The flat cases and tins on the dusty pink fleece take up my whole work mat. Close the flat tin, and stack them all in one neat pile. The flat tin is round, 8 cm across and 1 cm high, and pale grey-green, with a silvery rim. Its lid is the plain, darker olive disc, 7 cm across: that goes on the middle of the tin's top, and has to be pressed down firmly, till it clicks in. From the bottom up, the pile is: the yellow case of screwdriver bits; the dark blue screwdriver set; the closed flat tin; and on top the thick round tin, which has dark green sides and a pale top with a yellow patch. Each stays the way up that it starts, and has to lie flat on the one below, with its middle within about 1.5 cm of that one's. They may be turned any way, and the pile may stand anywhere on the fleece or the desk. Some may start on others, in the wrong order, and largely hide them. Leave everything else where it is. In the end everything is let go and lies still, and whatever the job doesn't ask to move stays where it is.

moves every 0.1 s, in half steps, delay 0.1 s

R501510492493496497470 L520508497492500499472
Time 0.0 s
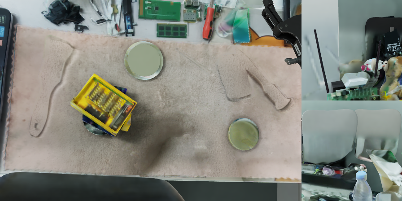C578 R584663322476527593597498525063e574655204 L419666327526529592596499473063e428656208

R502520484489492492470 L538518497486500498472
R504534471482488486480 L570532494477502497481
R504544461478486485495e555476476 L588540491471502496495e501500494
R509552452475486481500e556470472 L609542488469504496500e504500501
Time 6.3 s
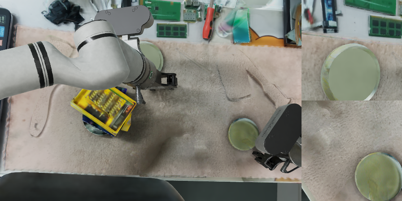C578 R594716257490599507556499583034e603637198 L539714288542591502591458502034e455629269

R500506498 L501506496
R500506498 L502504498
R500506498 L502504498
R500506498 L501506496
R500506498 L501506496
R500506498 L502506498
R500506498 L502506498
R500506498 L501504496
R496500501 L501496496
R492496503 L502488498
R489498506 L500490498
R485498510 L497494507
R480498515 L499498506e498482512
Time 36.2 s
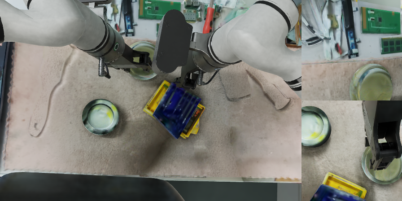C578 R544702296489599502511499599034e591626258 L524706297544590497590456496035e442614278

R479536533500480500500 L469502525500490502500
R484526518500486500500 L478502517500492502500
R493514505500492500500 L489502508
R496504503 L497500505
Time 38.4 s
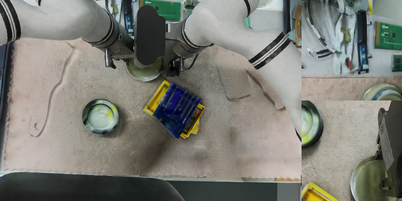C578 R539712302491600500498500600034e582628263 L525710302540592501591460504035e447616277

R493428491501490506500 L526426482501494496500
R503420477501490504500 L536418469501494496500
R511420462501488504500 L544416455501492496500
R522440444501488506500 L556436437501492496500
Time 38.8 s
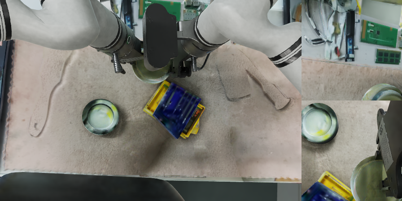C578 R541698298491600499491500600034e587622263 L528696297540592504591460511035e446606279

R531462433501488506500 L566454426503494495500e536480499
R534500426501488506500 L569490419503496493500e547508493
R534528426499488504500 L569518419503494493500
R522548444499490504500 L556540437501496494500
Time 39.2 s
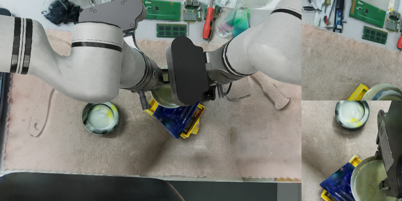C578 R550693285491600499482499598034e598622256 L536692283539592508590461519035e452602279

R511556462499492504500 L546546457501498496500
R495544482501494506500 L531536479501496496500
R488528488499496506500 L524522484
R485512496501498506500 L520506495501502494500
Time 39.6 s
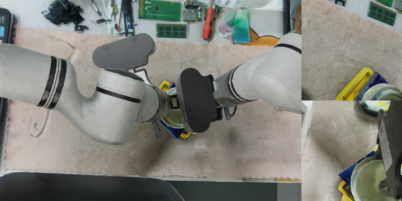C578 R555702278491600498477500597034e603626247 L541701275538592510589461522035e460608277

R483504496 L518498497499502494500
R482498499 L516492500
R481498497 L516492498
R481498497 L516492496
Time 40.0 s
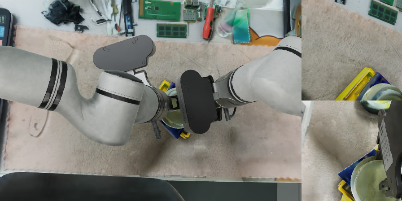C578 R555704278491600498477500597034e603627246 L542703275538592510589460522035e460609276

R481498497 L516492498
R481498497 L516492498
R481498497 L516492498
R481498497 L516492498
R481498497 L516492498
R481498497 L516492498
R481498497 L516492498
R481498497 L516492498
R483506496 L518498497
R483512496 L518504495
R483512496 L518504495
R483508496 L518500497
R490502497 L509500495
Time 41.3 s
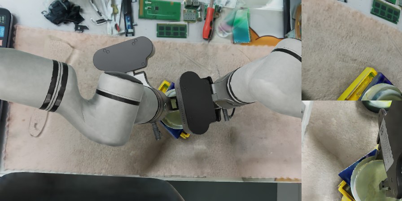C578 R555706278491600498477500597034e603627246 L542704275539592510589460522035e460610276

R494500499 L503502492
R500498500 L497502490
R504498501 L491502491
R508492503 L489494492
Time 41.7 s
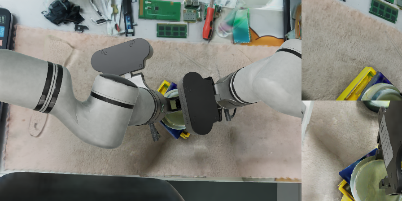C578 R555706278489599498476499597034e604627245 L542704274541591510588458521035e458610276

R512486502 L488488498
R500476500498502500506 L476492499502500500510
R487466496498502500506 L465498499502500498510
R455458494 L439502497502500498507
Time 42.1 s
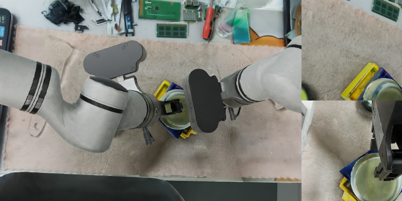C578 R556703278488599497477500597036e604625246 L538703273542590509588457521040e454610277

R434458491 L424502495
R406472489502498500500 L408504493500502498500
R393486485 L400504494e385526486
R387506484500498502500 L396504495502500498500e377532473
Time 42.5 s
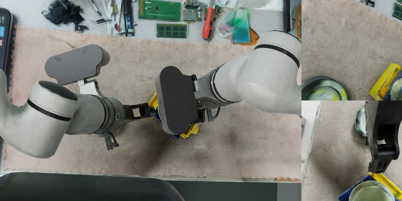C578 R542696276489599498480500598039e596626254 L523703271543590509588456519044e438610278

R389522486 L396504491
R411540489 L406504493502500498500
R428550490500500500500 L418504494e402506454
R459542494 L443504496e429512458
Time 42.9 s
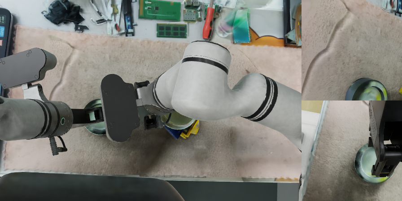C578 R522702274488599498480500598039e581631261 L503703269545589509587454517044e417613273

R475530498 L463504497
R494514501 L486500500
R498504500 L496500501
R500502500
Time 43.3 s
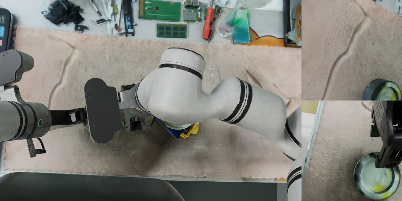C578 R518707273489599498480500598039e577634260 L497704268545589510587454519044e409614268

Re499508494
R500522500 L517524504
R500542500 L535546507
R498534498 L532536499
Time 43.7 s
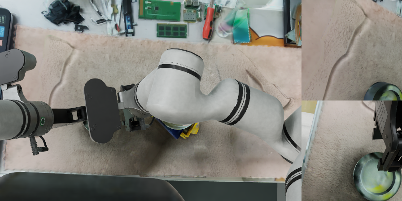C578 R518710273489599498480500598039e576635259 L498707269545589510587454519044e410616267

R493518497 L520516497e506534485
R492508497 L512508500e498526484
R492504497 L512506498
R488502498 L514502498
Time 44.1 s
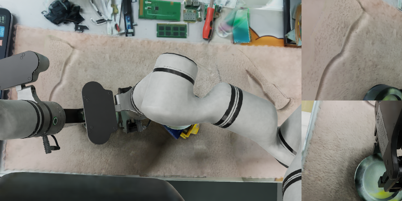C578 R517714273489599498480500598039e576637258 L502711270545589510587454518044e413623266

R488500498 L514500502
R488500498 L518496501
R484500498 L520494501e506512497
R484496498 L520488501e501510496
